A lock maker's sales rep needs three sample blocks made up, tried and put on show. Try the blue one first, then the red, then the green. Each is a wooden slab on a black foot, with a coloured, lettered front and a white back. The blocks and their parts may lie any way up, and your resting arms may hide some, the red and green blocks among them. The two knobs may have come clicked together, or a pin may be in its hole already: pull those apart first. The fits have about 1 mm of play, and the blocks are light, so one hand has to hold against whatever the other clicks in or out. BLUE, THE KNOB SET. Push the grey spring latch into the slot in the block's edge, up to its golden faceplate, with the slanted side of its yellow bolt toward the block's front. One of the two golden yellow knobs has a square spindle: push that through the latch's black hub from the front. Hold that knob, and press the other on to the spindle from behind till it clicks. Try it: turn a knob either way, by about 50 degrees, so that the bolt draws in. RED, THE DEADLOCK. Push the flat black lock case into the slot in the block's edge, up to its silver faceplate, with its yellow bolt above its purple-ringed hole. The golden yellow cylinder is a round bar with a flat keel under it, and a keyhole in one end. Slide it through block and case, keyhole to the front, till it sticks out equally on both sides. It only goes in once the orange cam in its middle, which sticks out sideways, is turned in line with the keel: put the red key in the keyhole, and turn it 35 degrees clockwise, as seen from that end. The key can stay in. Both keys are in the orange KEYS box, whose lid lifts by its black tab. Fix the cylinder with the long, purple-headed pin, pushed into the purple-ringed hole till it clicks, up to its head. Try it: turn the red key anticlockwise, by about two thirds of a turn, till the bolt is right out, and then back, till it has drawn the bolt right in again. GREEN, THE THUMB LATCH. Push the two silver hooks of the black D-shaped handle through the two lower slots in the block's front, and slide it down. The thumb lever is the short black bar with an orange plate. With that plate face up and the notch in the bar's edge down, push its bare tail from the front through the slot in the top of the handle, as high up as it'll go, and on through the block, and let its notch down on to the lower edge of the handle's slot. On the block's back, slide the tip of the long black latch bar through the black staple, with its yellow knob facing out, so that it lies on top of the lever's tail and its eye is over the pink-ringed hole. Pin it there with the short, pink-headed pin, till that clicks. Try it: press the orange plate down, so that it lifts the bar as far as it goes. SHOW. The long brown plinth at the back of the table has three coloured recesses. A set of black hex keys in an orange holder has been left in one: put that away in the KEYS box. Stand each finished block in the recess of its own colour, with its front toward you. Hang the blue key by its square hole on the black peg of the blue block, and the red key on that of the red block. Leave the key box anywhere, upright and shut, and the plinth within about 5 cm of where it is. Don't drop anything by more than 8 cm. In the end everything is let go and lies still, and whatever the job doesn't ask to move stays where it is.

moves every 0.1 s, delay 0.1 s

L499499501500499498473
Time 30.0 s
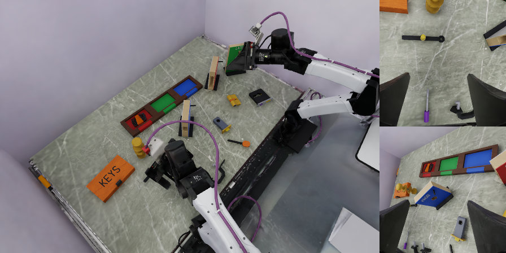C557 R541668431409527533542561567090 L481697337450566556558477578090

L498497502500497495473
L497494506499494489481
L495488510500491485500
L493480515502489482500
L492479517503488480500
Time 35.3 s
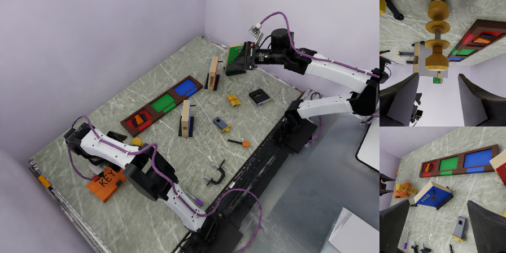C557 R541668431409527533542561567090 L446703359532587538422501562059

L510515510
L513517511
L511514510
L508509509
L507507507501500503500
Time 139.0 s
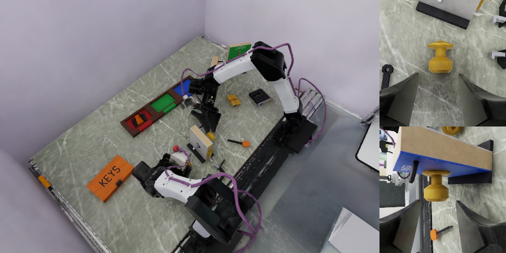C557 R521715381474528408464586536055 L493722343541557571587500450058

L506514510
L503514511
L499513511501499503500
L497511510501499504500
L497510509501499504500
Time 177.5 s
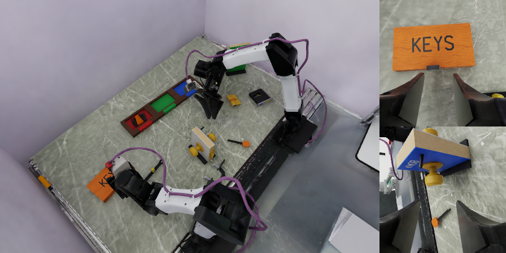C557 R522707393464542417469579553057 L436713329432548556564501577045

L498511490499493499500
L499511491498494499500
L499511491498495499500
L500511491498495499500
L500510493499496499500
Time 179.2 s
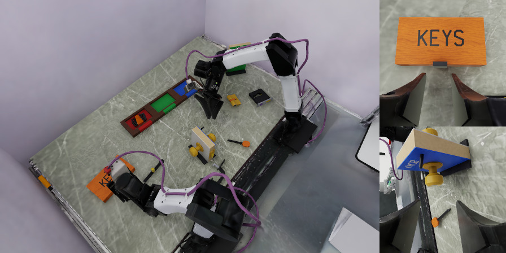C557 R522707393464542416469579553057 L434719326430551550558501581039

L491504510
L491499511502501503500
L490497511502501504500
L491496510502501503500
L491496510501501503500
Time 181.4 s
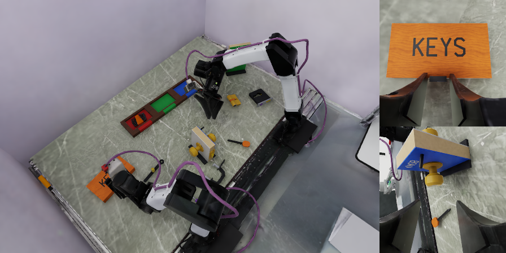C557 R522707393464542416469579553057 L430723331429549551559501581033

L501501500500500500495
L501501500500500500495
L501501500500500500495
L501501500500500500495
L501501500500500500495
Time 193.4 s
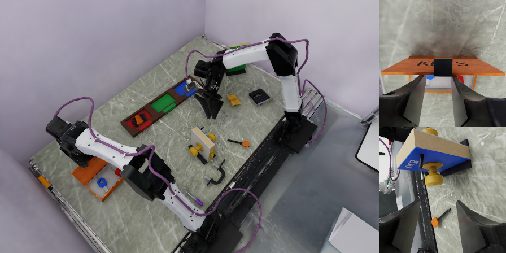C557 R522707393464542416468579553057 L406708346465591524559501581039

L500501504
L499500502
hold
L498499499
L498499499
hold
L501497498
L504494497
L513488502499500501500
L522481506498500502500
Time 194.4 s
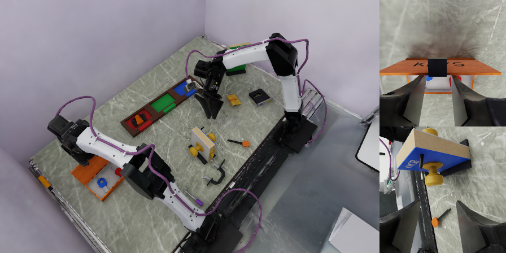C557 R522707393464542416468579553057 L406708348466591524560501580039

L533478516497501504500
L541476521497501505500
L542477521497501506500
L540480519497500507515
L537484516497499507515
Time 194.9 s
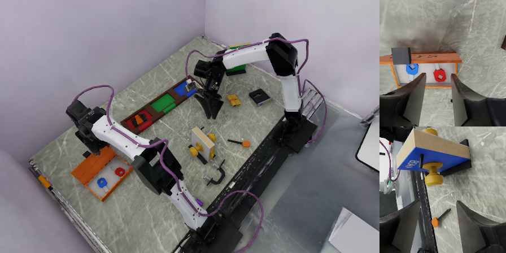C557 R522707393464542416468579553057 L418704357463590523563506577041

L537486515497498508511
L538486515498498509500
L539484514499499510500
L538483513500499510500
L538482511501498511500
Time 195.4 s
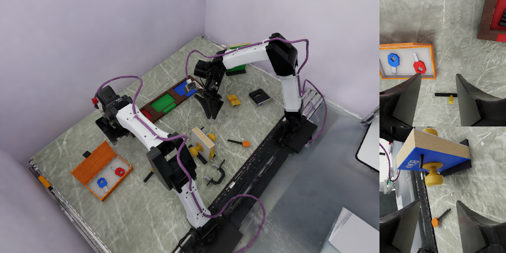C557 R522707393464542416468579553057 L433702367457588520566515574054

L538483509502498512500
L539485507502498511500
L539485506503498512500
L538484505504498512500
L538486502504498512500
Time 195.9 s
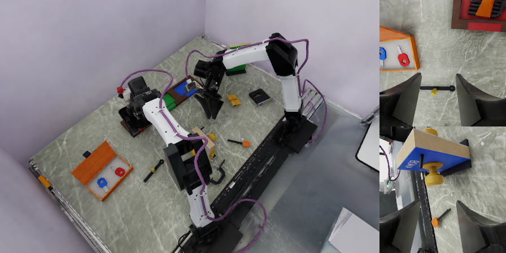C557 R522707393464542416468579553057 L450699375449583523567521571054

L539485500505498512500
L538485498506498512500
L538486497507498512500
L538486494508498513500
L538486493509498513500
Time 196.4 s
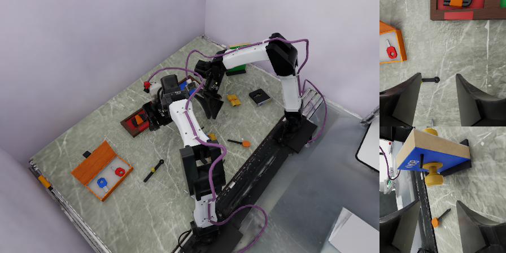C557 R522707393464542416468579553057 L468696379441575529568526569054

L537486491510498512500
L536486489512498512500
L535486487513498512500
L534487485513498511500
L534487483514498511500
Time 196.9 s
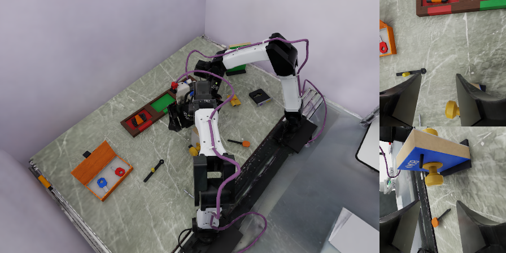C557 R522707393464542416468579553057 L487693378435565540569527567054

L533488481515498510500
L532489478516498510500
L530488476518499509500
L529488475519499509500
L524489475519499508500
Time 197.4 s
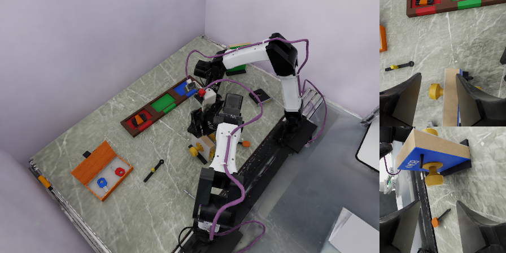C557 R522707393464542416468579553057 L505690374434551555572522566054

L523493474520499507500
L523498472521499506500
L513499476517498505500
L508506480516498504500
L503513483515497503500
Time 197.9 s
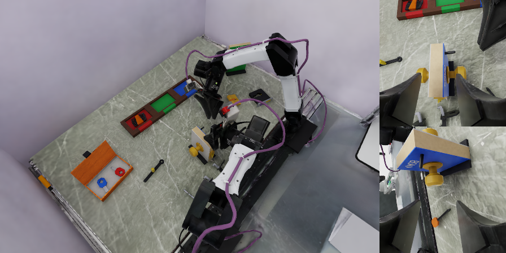C557 R522707393464542416468579553057 L520690366437536569576512564054

L502522482513497503500
L503523483512499502500
L498515488511497501500
L494513488509497501500
L494509489509497501500
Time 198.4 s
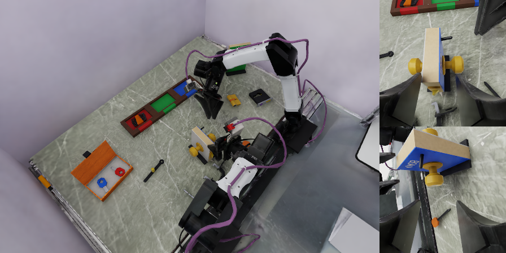C557 R522707393464542416468579553057 L524698362438528574577506563054

L494511488507497502500
L494513487505498502500
L494516487502499502500
L493516488
L494519487498501503500
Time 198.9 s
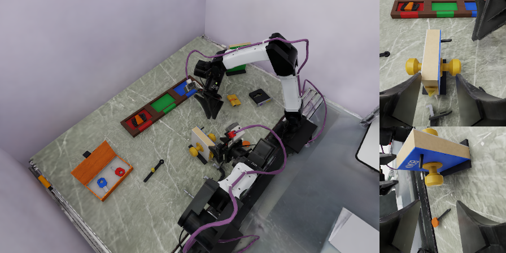C557 R522707393464542416468579553057 L524698361436519575576498565054

L494522486497502503500
L495525484496502503500
L494525485494503503500
L493525486492503504500
L493525487491503504500
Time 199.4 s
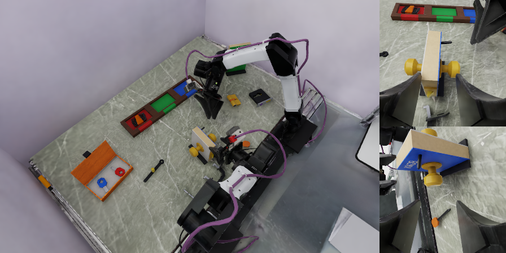C557 R522707393464542416468579553057 L524697360435514575575492566054

L493525487490503504500
L493526487489503505500
L493526487489503505500
L493525488490503504500
L493525488489503504500
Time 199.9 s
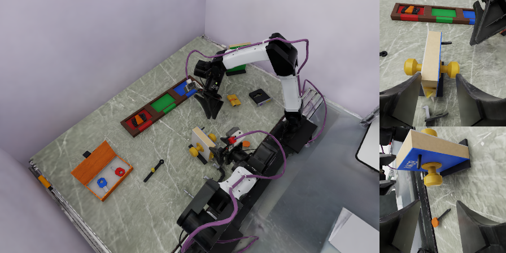C557 R522707393464542416468579553057 L524697360435514575574491566054

L493525488489503504500
L493525488489503505500
L493525488489503505500
L493525488489503505500
L493525488489503505500
L493525488489503505500
L494525488489503505500
L493525488489503505500
L500500500500500500500
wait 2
L500502499
L498501500497500501500
L496500501496500501500
L493497502493500502500
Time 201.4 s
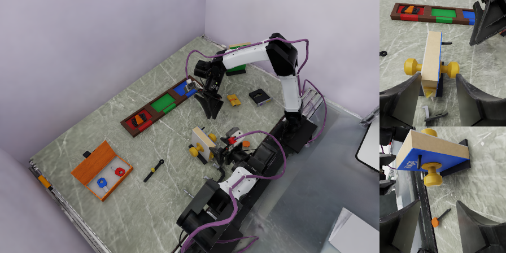C557 R522707393464542416468579553057 L525697360436514575575490566054

L490493503491499502500
L487489505489498503500
L484485505487498504500
L483483504487498505500
L483482504486498505500
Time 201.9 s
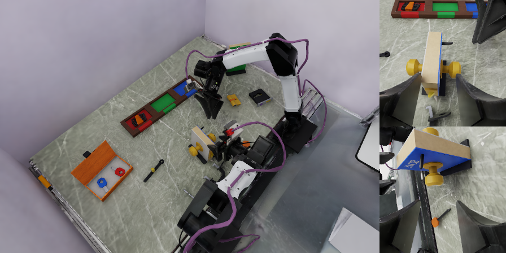C557 R522707393464542416468579553057 L523696362436522573575498566054

L482480504488497504500
L482479504489497504500
L484484502491497504500
L487488501492498504500
L490492499495499504500
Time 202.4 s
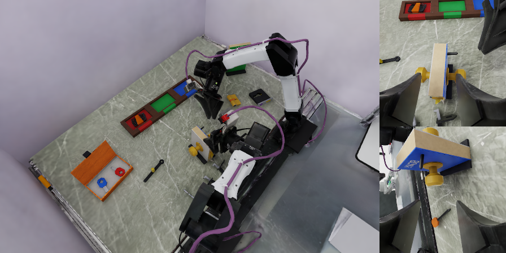C557 R522707393464542416468579553057 L518690364434530569573506568054

L492494499497499504500
L493494499499499503500
L493493500500498503500
L493493500500498503500
L493492500500497503500
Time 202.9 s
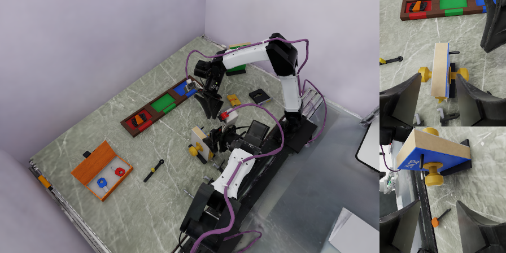C557 R522707393464542416468579553057 L518690364434533568574510567054

L494492500501498502500
L496493500501498502500
L497495500
L498495500
L498496500
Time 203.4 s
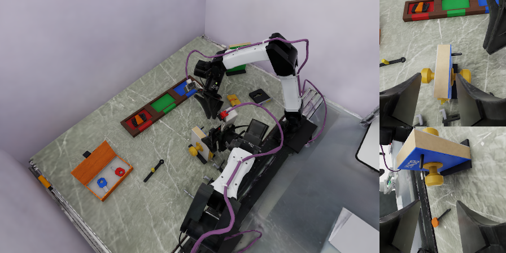C557 R522707393464542416468579553057 L517690364433532567573512567054

L498497500
hold
hold
hold
hold
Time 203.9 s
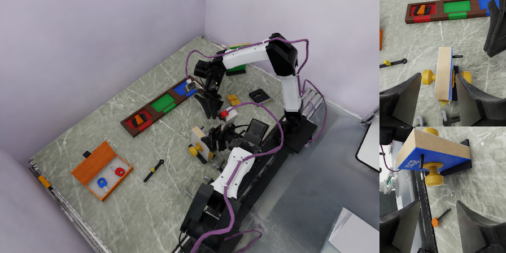C557 R522707393464542416468579553057 L516689364432531567572512568054

L505498500503502499500
L510496499505503498500
L520499492510507496500
L529504485515510495500
L529518476516511496500
L523525475515509496500
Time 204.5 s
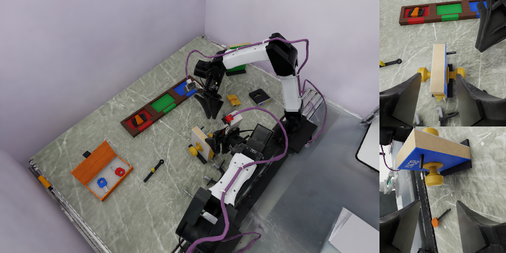C557 R522707393464542416468579553057 L522688362438526573577506563054

L515525480513506496500
L506523489509501497500
L500520495507498497500
L496519498505496498500
L495522498502497499500
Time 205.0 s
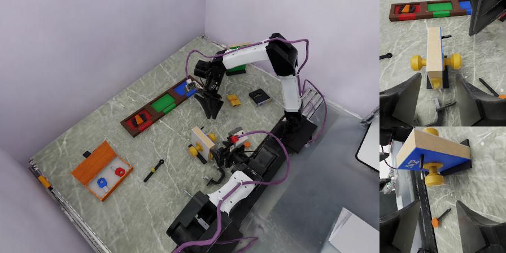C557 R522707393464542416468579553057 L526696356442519579581500559054

L495522497
L497516497
L496515499500498499500
L495514501500497499500
L493516502499496500500
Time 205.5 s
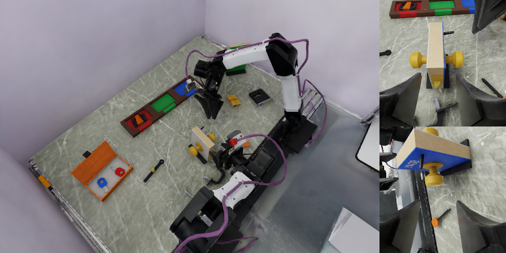C557 R522707393464542416468579553057 L525700356440518578579499561054

L494515502499497500500
L495512502499497499500
L497510501
L499508500
L500506499
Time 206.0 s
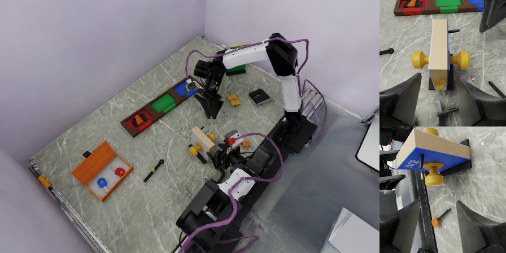C557 R522707393464542416468579553057 L523703357437518575577502564054

L501505499
L501505499
L500505499
L500505499
L500504499
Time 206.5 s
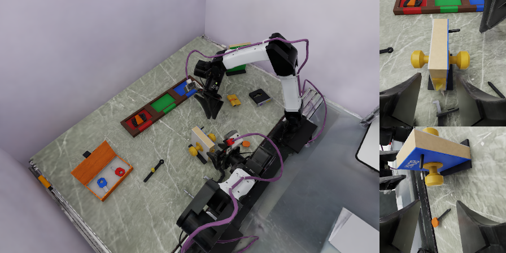C557 R522707393464542416468579553057 L523703357437519575576500565054

L500504499
L500504499
L500503499
L500503499
L500503499
L500503499
L500503499
L500502499
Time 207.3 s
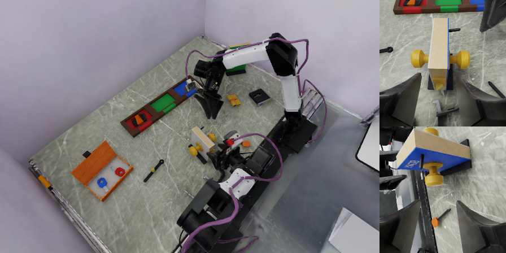C557 R522707393464542416468579553057 L522703357436519575576500565054

hold
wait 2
L499501503500501500495
L497502505501501500495
L493504510501501500495
L491502515
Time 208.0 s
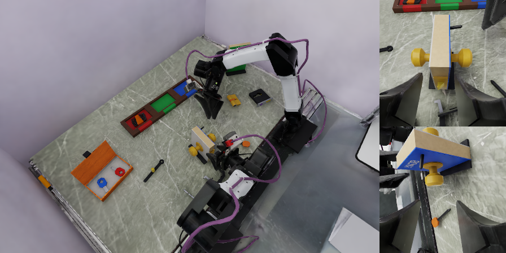C557 R522707393464542416468579553057 L521705357437519575577501564049

L493500517503502500500
L496498517503503500500
L499497516503503500500
L499495515503503500500
L499495513503502500500
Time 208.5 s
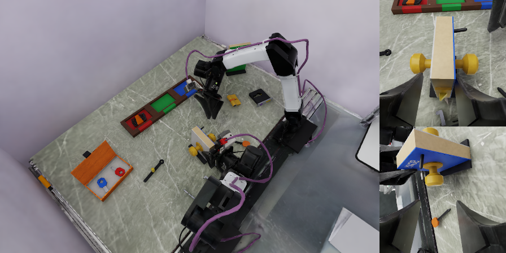C557 R522707393464542416468579553057 L518708361437519575577501564048

L499496511503502500500
L499496511503502500500
L499496509502502500500
L499496508
L500495506
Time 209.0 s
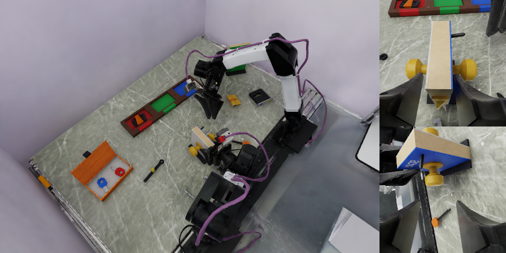C557 R522707393464542416468579553057 L516708363437517576577501563048

L501496505
L501497504
L501498503
L500497503
L500497502
